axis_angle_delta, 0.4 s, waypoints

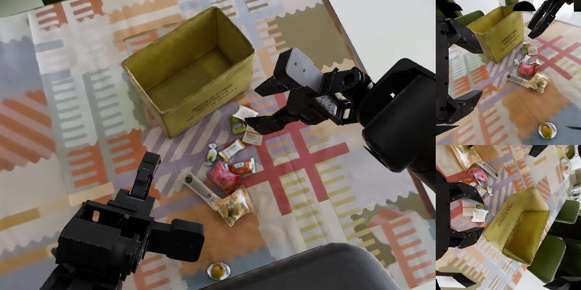R 398 -168 88, 38 48 -79, 79 -62 1, 64. L 309 86 121, 52 -18 -84, -67 53 -52, 96. Camera 151 2 793, 27 -9 -96, -33 -94 0

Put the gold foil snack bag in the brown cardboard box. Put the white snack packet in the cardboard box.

right position: 0.1 0.3 -0.3; rotation: 0.80 0.46 0.38 0.3; gripper: 6.3
left position: -3.7 -6.2 -1.4; rotation: 0.48 0.41 -0.78 31.7; gripper: 9.5
